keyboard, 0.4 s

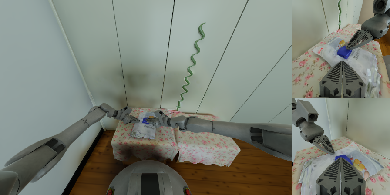R 14 596 533, -66 52 53, 63 0 78, 0. L -68 615 536, 70 66 27, 37 0 -93, 0. Base. Camera 655, 0 54 84, 100 -1 0

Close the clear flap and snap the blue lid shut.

R> a1 f13 s4
